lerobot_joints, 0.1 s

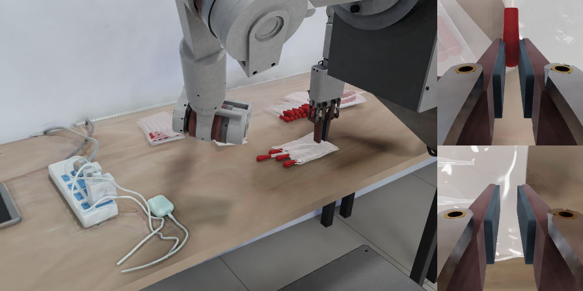R joints 119 -95 -115 -101 11 130 33, 315 -120 29, -1 1 -100, -2 -100 -1, 12. L joints -119 -107 131 -83 -1 115 -15, 535 116 54, 8 7 -99, -47 -88 -9, 9. Camera -372 612 569, 74 -45 -50, -53 -85 -1
{"right_j1.pos": 119.2, "right_j2.pos": -95.3, "right_j3.pos": -115.5, "right_j4.pos": -101.2, "right_j5.pos": 11.1, "right_j6.pos": 129.6, "right_j7.pos": 33.3, "right_grip.pos": 16, "left_j1.pos": -118.8, "left_j2.pos": -107.2, "left_j3.pos": 130.7, "left_j4.pos": -83.4, "left_j5.pos": -1.1, "left_j6.pos": 115.1, "left_j7.pos": -15.2, "left_grip.pos": 11}

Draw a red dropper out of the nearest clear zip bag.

{"right_j1.pos": 119.2, "right_j2.pos": -95.3, "right_j3.pos": -115.5, "right_j4.pos": -101.2, "right_j5.pos": 11.1, "right_j6.pos": 129.6, "right_j7.pos": 33.3, "right_grip.pos": 16, "left_j1.pos": -125.1, "left_j2.pos": -108.5, "left_j3.pos": 124.7, "left_j4.pos": -72.5, "left_j5.pos": -1.8, "left_j6.pos": 109.0, "left_j7.pos": -25.6, "left_grip.pos": 4}
